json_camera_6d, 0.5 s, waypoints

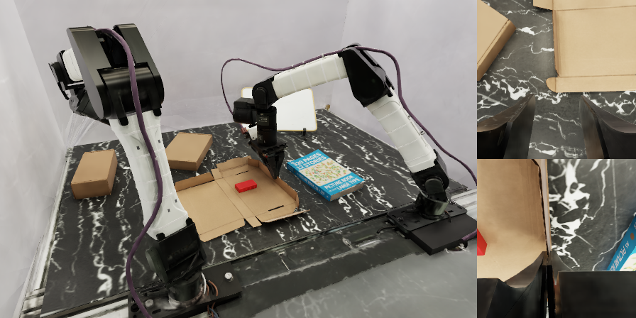R 106 43 868, 7 86 51, 89 -28 36, 1. L -216 -32 732, 70 34 63, 44 48 -76, 42. Camera 506, 0 -86 -51
{"right": {"position": [0.106, 0.043, 0.868], "rotation": [-0.452, -0.428, 0.783, 0.890, -0.282, 0.359], "gripper": 0.001}, "left": {"position": [-0.216, -0.032, 0.732], "rotation": [0.563, -0.805, -0.187, 0.439, 0.483, -0.757], "gripper": 0.042}}

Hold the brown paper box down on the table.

{"right": {"position": [0.104, 0.043, 0.869], "rotation": [-0.452, -0.441, 0.775, 0.891, -0.272, 0.364], "gripper": 0.030}, "left": {"position": [-0.216, -0.032, 0.732], "rotation": [0.562, -0.805, -0.189, 0.433, 0.481, -0.762], "gripper": 0.042}}
